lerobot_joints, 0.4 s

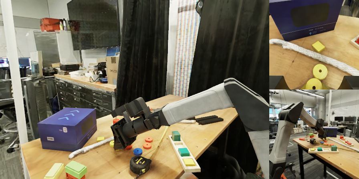R joints 17 113 84 -3 0 0, 523 160 17, 80 25 -54, 30 -95 0, 32. Camera 67 476 393, 72 -66 -23, -68 -73 -2
{"j1.pos": 17.0, "j2.pos": 112.6, "j3.pos": 83.6, "j4.pos": -3.5, "j5.pos": 0.0, "j6.pos": -0.4, "grip.pos": 44}

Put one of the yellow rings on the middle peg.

{"j1.pos": 15.1, "j2.pos": 107.0, "j3.pos": 83.8, "j4.pos": -3.0, "j5.pos": 0.2, "j6.pos": -0.2, "grip.pos": 26}
